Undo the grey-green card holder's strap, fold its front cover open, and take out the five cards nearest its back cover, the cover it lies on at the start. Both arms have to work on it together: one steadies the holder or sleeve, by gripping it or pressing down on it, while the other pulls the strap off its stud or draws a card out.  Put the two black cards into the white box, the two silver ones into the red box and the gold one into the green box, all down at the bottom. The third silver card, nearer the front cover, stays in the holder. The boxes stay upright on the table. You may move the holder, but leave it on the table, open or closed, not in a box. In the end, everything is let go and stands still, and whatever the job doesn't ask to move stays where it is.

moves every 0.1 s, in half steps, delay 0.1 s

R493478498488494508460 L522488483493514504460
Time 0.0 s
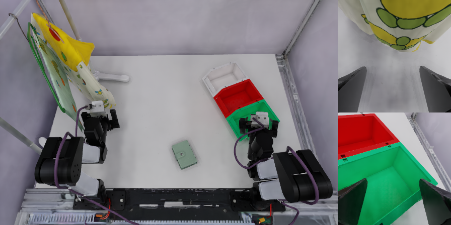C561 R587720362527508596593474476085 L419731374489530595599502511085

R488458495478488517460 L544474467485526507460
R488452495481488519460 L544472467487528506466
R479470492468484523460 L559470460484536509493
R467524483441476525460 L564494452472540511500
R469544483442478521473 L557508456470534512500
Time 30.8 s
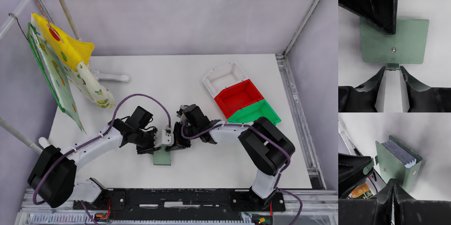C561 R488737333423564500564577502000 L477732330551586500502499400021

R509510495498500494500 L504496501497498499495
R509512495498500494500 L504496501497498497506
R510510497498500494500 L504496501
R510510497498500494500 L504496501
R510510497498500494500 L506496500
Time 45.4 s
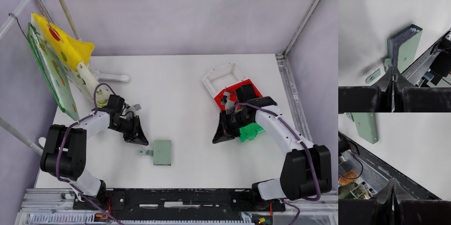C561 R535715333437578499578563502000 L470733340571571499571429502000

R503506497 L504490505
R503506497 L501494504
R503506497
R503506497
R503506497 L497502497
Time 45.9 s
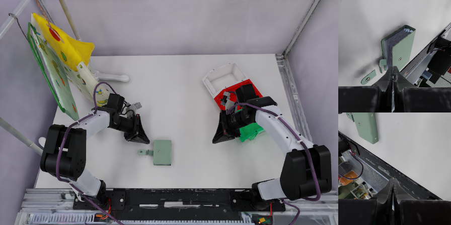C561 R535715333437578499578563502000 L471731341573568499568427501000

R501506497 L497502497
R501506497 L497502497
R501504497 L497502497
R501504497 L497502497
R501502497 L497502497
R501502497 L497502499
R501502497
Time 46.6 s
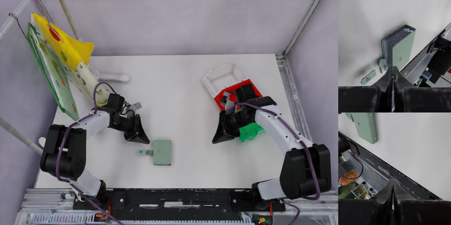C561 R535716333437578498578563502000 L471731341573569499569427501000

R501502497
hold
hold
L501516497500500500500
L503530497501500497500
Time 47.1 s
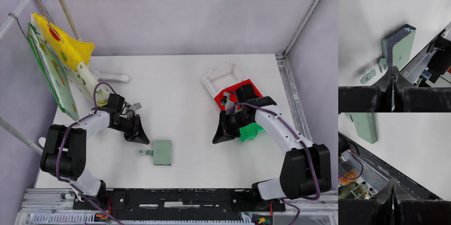C561 R535716333438578498578562502000 L471731340573569498569427502000

L507536496501500496500
L510542491
L513540489
L520532491498500494500
L523528493498498494500
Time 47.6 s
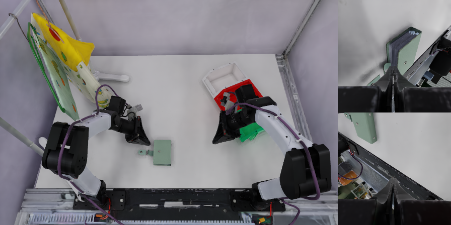C561 R535716333438578498578562501000 L472735340573568499568427500000

L525528492496498495500
L525504492496498495500
L525480494497496497500
L541464495497496497500
L556450499
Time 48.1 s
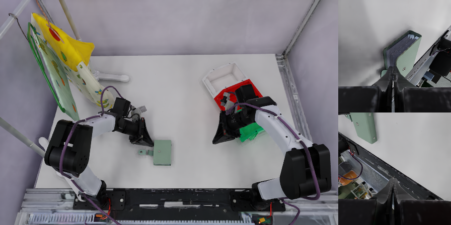C561 R535716333438578498578562501000 L476737339574568498568426500000

L579450504
L593456508
L597470513499492498500
L598480519501490497500
L597502526501488497500
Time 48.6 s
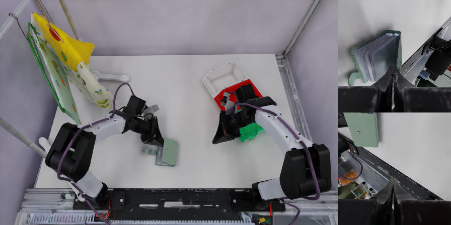C561 R535716333438578498578562501000 L490730337573568495568426499000

L595522528501488497500
L589542528501488497500
L585550529505490496500
L535506531507490496500
L487458531508490493500
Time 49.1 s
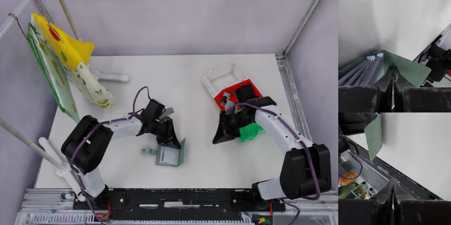C561 R535716333438578498578562501000 L505737336572569493570428501000

L442422529510492493500
L414408526508492493500
L406432509506498494540
L415466490501504497540
L428494479496508499540
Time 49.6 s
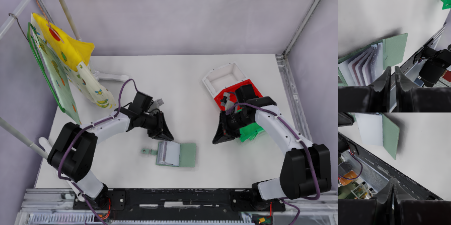C561 R535716333438578498578562501000 L494726342574568502568426502022

L443508472494508500513
L454514469495508504509
L464516467496506506500
L471516469498504507500
L472516473498502507500
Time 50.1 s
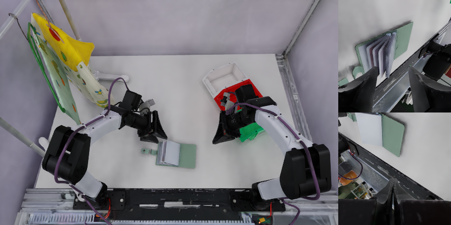C561 R535716333438578498578562501000 L485726341572570499570428501049

L472518478498500507500
L472518484499500509500
L472522486499498511500
L474522485499498511500
L477518486501498508500
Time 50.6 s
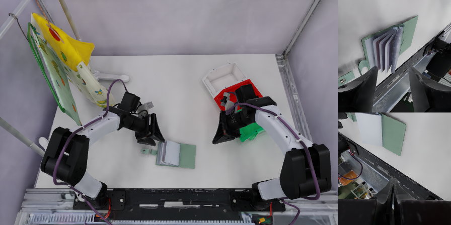C561 R535716333438578498578562501000 L483728338569572498572431500049

L482514489500498506500
L485510492
L487510492
L487510494
L487508494
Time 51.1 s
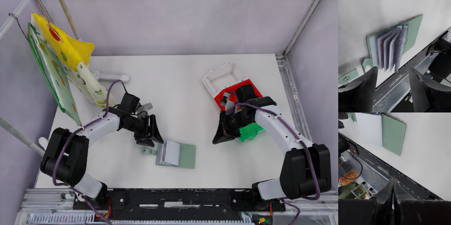C561 R535716333438578498578562501000 L481729337568574498574432500049

L490508495
L495504497
hold
hold
hold
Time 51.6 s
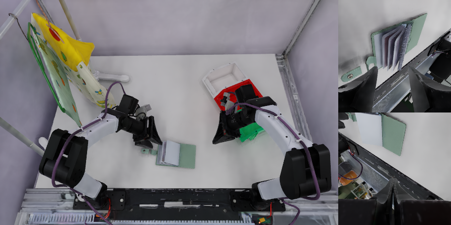C561 R535716333438578498578562501000 L480730336567574498575433501049

hold
L511500501501506497500
L520498502501510496500
L526498502501514496500
L526498502501512496500
L531496505500512494500
L532490509502512493500
L535488512501514491500
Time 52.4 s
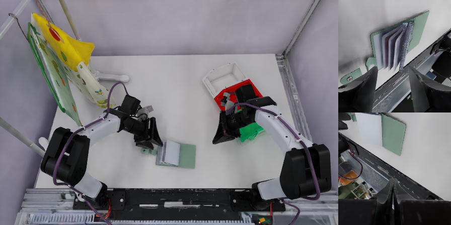C561 R535716333438578498578562501000 L481731335566575495575434498049

L539488511501516491500
L534488508501514491500
L529490505499510492500
L522488503498508492500
L521488506498506492500
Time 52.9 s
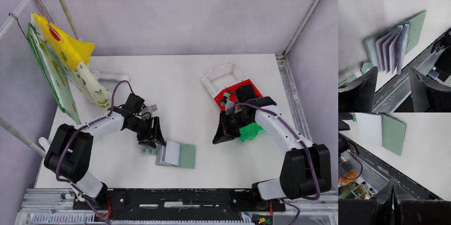C561 R535716333438578498578562501000 L484731336566574493574433494049

L521488506498506492500
L520490504498506492500
L518492503498504494500
L510494499
L504496499
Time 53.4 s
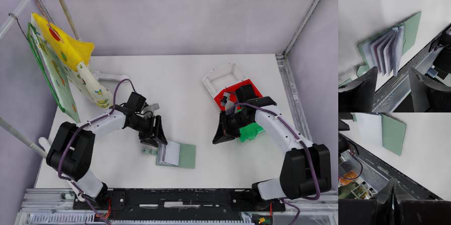C561 R535716333438578498578562501000 L486730337568573492572431492049

hold
hold
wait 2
L508502498
L515504495
L525506492
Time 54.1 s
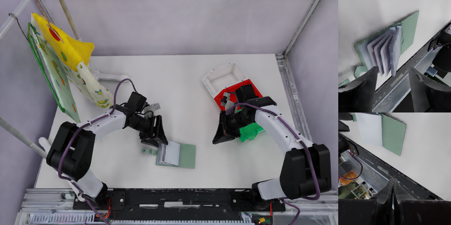C561 R535716333438578498578562501000 L487729337569572491571431492049

L529508493
L530498497
L530488497
L535480497503494501500
L542474499505494503500
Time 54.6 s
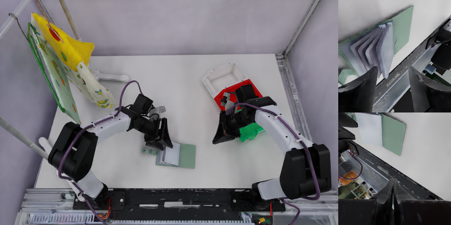C561 R535716333438578498578562501000 L492729333569571487571430492049

L548472506507494502500
L552474506509492501500
L555482508507492502500
L554492512507490502500
L554502516507490502500
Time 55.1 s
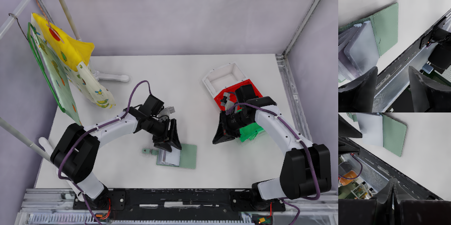C561 R535716333438578498578562501000 L501725330568571486571430491049

L554514518507490502500
L539516517507490502500
L536518520507490502500
L532516521508490499500
L533518523508490499500
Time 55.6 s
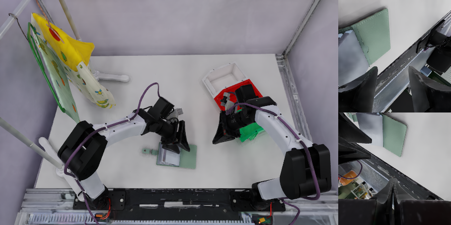C561 R535716333438578498578562501000 L508727329568572486572431492049

L525514519508492499500
L521514520508492499500
L519512521510492499500
L521514520510492499500
L521516519510494499500
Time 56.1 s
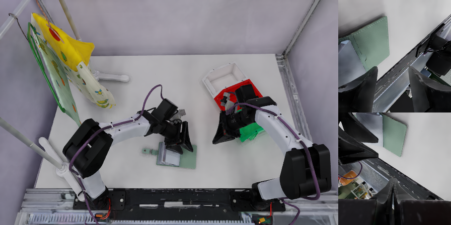C561 R535716333438578498578562501000 L512730329568572486572431493049

L520518517508494499500
L516518518508492499500
L512512519508492499500
L510506518508492499500
L507506517509494501500
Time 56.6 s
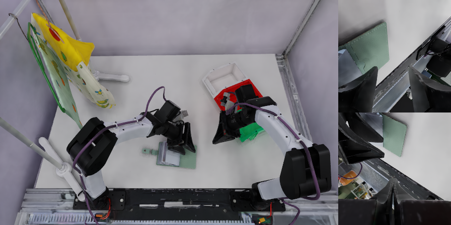C561 R535716333438578498578562501000 L514732329568572487572431492049

L505506515507494502500
L505506515507494502500
L504504513506494500500
L504502511504496501500
L502502506
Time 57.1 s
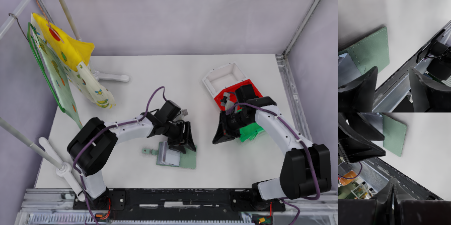C561 R535716333438578498578562501000 L515732331568572490572431492049

hold
hold
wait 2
L470470503
L440438509499500498500
L413432511499500496500
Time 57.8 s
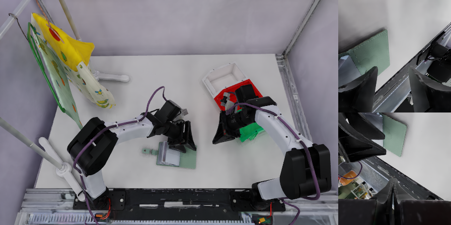C561 R535716333438578498578562501000 L514732331568573491573432492049

L399426512501502489500
L404442502501506489500
L405478484495510491500
L409502473489512493500
L417508470489512493500
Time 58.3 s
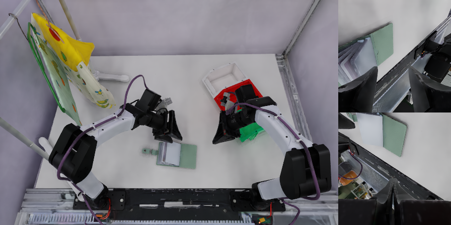C561 R535716333438578498578562501000 L499722339571570497570429493049

L440502471491512492500
L457500470494512489500
L465504469496510489500
L466508471494508489500
L469506476495506491500
